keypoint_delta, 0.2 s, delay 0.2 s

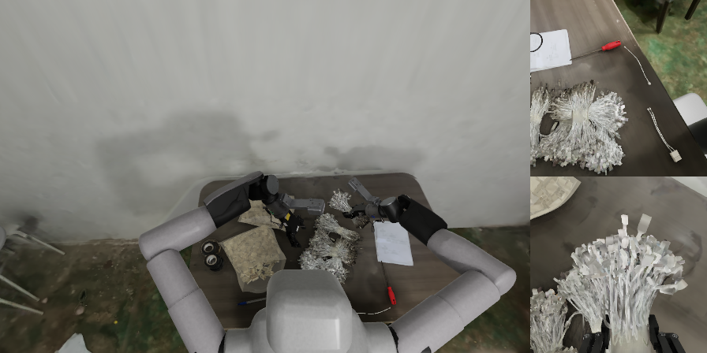R 335 1045 645, -33 82 47, 81 -1 59, 37. L 98 891 453, 47 86 -17, -34 -1 -94, 68. Camera 1185, -2 78 63, 100 3 0

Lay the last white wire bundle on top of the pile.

R463506440505500489437501453 L500500500498500496502500504
